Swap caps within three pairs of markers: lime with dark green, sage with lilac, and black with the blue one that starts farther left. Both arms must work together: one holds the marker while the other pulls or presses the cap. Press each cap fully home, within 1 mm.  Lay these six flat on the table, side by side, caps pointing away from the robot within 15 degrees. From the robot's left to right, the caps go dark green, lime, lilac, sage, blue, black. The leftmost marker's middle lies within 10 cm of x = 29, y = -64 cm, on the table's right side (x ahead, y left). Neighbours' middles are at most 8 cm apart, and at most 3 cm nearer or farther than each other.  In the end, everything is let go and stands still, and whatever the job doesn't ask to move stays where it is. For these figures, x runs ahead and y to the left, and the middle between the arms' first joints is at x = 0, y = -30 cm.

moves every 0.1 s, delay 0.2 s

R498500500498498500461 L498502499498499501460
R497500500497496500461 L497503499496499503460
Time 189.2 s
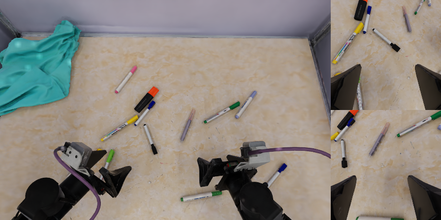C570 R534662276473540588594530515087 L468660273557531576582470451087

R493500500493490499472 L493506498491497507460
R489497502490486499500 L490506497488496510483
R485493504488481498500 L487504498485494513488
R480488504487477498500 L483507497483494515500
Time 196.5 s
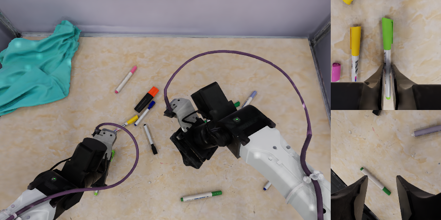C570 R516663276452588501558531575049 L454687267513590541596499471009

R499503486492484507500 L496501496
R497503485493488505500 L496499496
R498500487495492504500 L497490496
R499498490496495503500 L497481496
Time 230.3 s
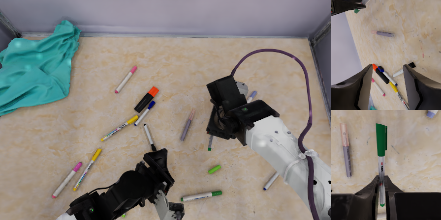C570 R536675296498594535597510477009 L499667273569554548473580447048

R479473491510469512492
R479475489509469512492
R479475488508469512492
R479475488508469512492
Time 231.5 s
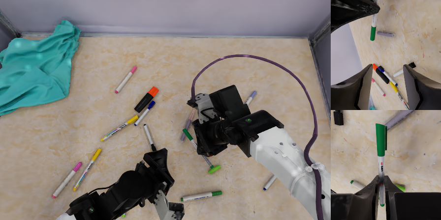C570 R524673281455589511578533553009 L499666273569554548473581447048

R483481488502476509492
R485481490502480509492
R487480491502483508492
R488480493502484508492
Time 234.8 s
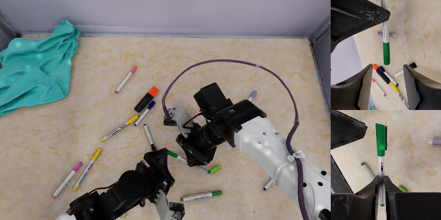C570 R516669272446582483539543581009 L500666274569554548474581447048

R501502500 L510510507
R501502499 L510506506
R501502499 L510504506
R501502499 L510505506
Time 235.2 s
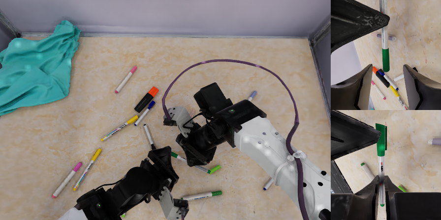C570 R516669272445582483539543581009 L502668276569555548473580447048

R501502499 L509506505
R501502499 L507506504
R501502499 L505505502
R501502499 L504503502
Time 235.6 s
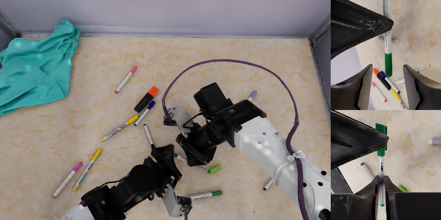C570 R516669272446582483539543582009 L504669277569554548474581447048

R501502499 L504503502
L504504502
L503504501
L502503500
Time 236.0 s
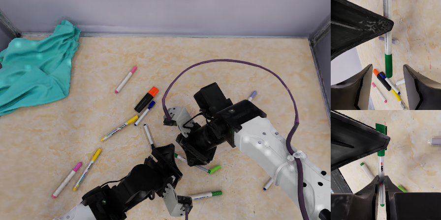C570 R516669272446582483539542582009 L505669277569553548474581447048

hold
hold
hold
hold
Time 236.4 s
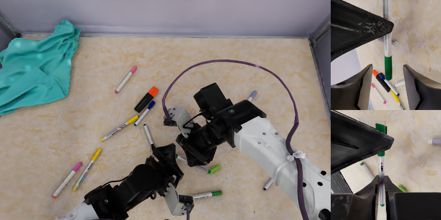C570 R516670272446582483539543581009 L505670278569553549475581447048

hold
L500501500500500500460
L500501500500500500460
L500500500500500500464
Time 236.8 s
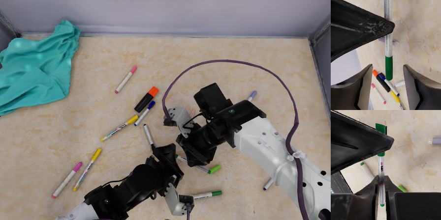C570 R516670272446582483539543581009 L505670278569553549475581447042

L500499500500501500489
L500499500500500500490
L500499500500500500490
hold
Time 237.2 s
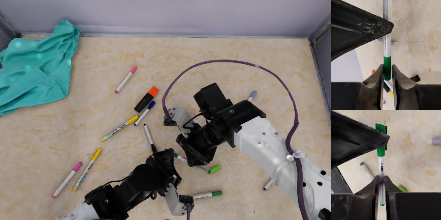C570 R516670272446582483539543581009 L505670278569553549475581447011

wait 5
L498499501
R500499500499499499492 L497499501
L494499502500499501490
R500499500498499497492 L491499504501498502490
R500497501 L492497504
R500496503501499497492 L490496505
R501496503501499497492 L488496506502498501490
R501495503502499497492 L487495507502497501490
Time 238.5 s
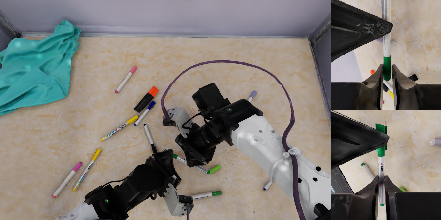C570 R516671272446582481539545580009 L505671277568555548474580446011

R501496503501499497492 L485496507502497501490
R502497501 L485497507502498501490
R503499500 L485498506
R503501499 L486500504
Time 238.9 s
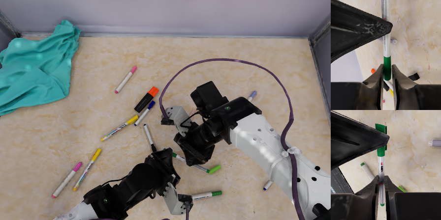C570 R515670272447583481539543581009 L504670278568554549475580446011

R503501498 L487501503
R503501498 L487501504501498502490
R502501498 L486501504501498502490
R502501498 L486501504501497502490
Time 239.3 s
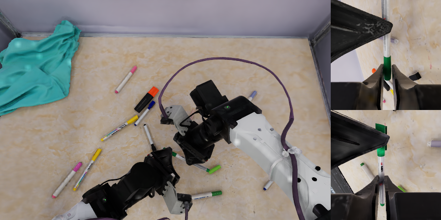C570 R515669273448583482539543582009 L504670278569554549475581446011

R502501498 L487501504501497502490
R503502498 L488502503501497502490
R503503498 L490503504501497502490
R504503498 L491504504501497502490
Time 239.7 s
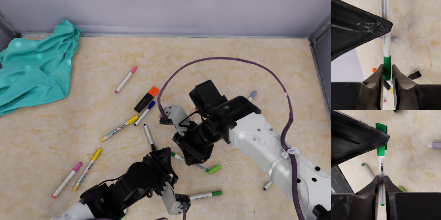C570 R514669273447583481538543582009 L503669278569553548475581447011

R505503498 L493504504501497502490
R505503498 L494503504500497502490
R506502498 L494503504500497502490
R505502498 L494503504500497502490
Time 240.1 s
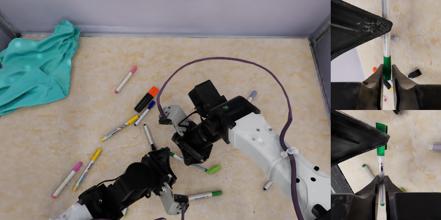C570 R514669273446582481537543582009 L503669278569553549475581447011

R506502497 L495503503500497502490
R505502497 L495503503500497502490
R504502497 L497502502
R492498503502500505492 L513498491499505498490
R485496507504499509492 L520497486498509496490
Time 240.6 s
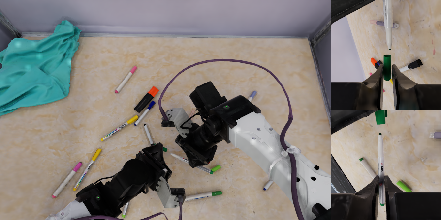C570 R519670271454586479542542580009 L496670282562556556476581446011

R484496508504499509492 L520497486498510496490
R484495508504499509492 L517497488498508496490
R485495507504499508492 L514497492498507496490
R489496506503500506492 L510497496499504497490
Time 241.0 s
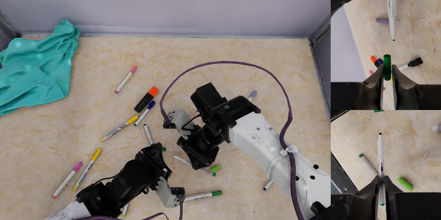C570 R520671270455587478543543580009 L497670282561556556475581447011

R493496504502500504492 L507497498500503498490
R497497502 L504496501
R499498501 L503496502
L502497502
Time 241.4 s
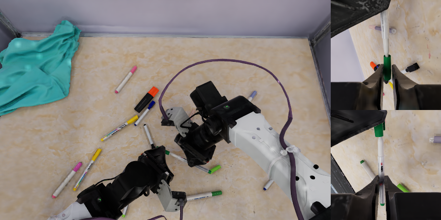C570 R516670272450584480540543581009 L499671279565556551474580446011

L502497502
L501497502
L501498502
L501498502
L501498502
L501498502
L501498502
L500498502
L500499501
L500499501
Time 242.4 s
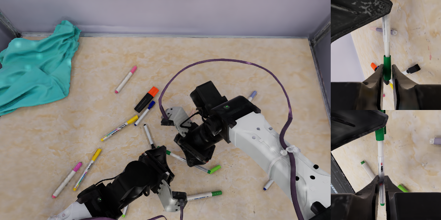C570 R516670272449583480539544581009 L500670279566555551474580446011

L500499501
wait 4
R502500500 L497499502
R503500499 L494500504
R506500497501500501492 L487500507500500499490
R508500496 L481501508
R508502494 L478502508499501499490
R508503492499500501492 L478504505
